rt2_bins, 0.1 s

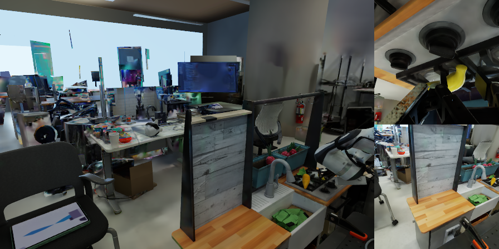R 591 -622 64, 53 -39 -75, 55 83 -5, 40. Camera 115 603 636, 81 -53 -25, -54 -84 0

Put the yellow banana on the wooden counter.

0 128 128 126 128 128 128 134
